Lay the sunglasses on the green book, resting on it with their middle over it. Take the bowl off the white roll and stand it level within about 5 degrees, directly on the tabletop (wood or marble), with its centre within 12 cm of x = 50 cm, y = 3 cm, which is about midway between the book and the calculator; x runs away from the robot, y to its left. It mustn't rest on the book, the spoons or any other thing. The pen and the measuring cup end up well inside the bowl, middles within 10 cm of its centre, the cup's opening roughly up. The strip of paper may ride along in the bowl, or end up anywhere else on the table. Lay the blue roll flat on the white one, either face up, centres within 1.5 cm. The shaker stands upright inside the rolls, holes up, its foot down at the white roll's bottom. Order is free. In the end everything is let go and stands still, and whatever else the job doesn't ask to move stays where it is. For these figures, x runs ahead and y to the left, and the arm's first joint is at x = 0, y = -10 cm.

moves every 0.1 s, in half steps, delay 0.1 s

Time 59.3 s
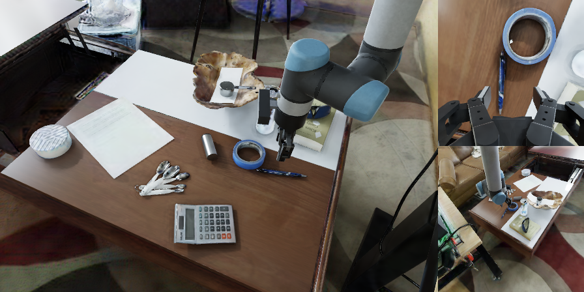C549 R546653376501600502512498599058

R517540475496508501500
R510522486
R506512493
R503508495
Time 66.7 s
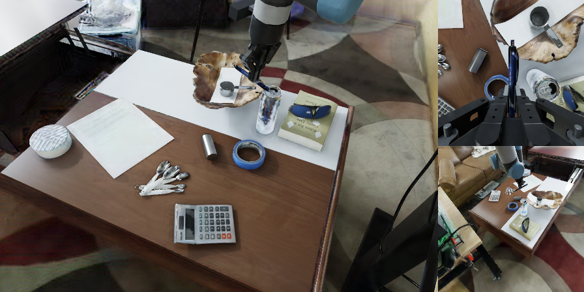C549 R523613410491599505573503568007

R423574637499564510493
R412590665498580514493
R410600683498590516493
R413604692497596520493
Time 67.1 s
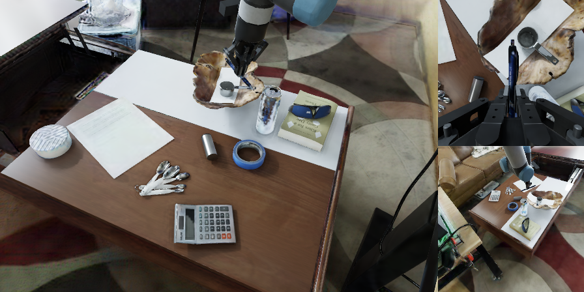C549 R513621427488599508589507546007

R425604689495596519493
R436598678495594519493
R451588657493584519493
R465574627494572517493
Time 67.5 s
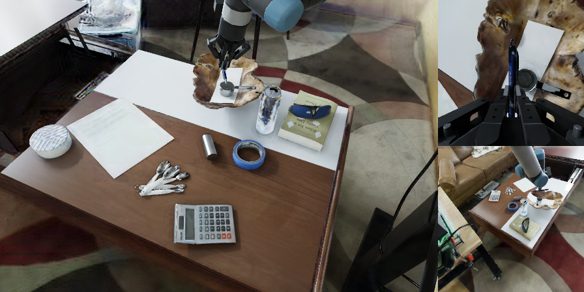C549 R503632450484598513599515508007

R479556592495554513493
R489540557496536507493
R496528530497520503493
R501520513498510501493
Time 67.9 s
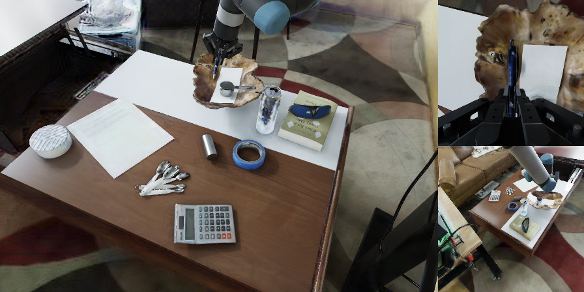C549 R500637461481597515597521486007

R501514502
R503512497
R503510495
R503510495
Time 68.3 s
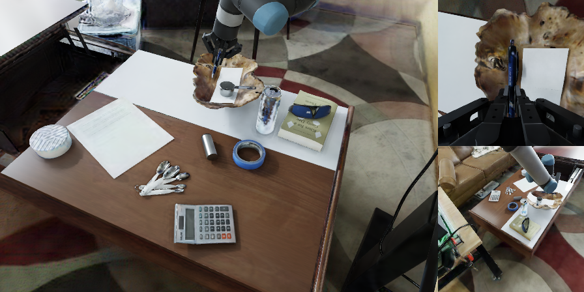C549 R500638462481597515597521484007

R503508497
R503504497
R500502498
hold
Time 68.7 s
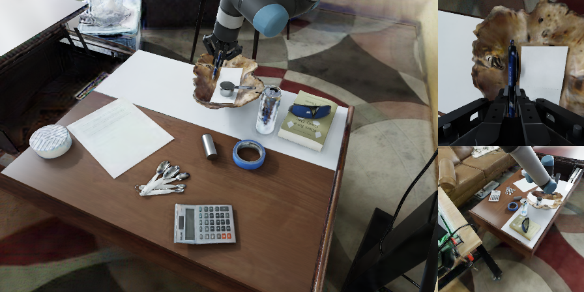C549 R501639462482597514597521484007

hold
R500524502
R500572500
R502596500
R502584500
R502560500
